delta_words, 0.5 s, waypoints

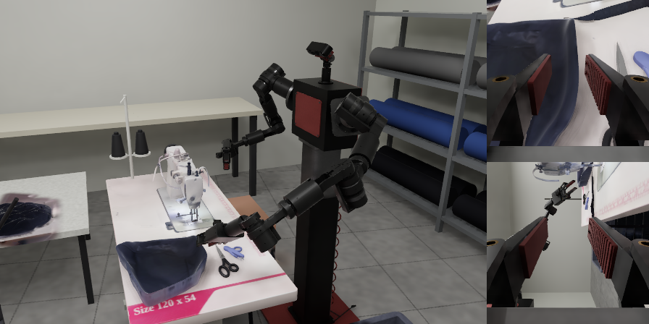R -86 745 2015, 3 1 -100, 0 100 1, 44. L -136 786 1319, -44 60 66, 89 22 39, 36. Camera 870, 0 34 94, 100 0 0

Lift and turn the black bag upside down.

R right 2 up 3 near 3 tipaway 0 open 2 L left 10 down 46 away 17 ccw 2 close 1
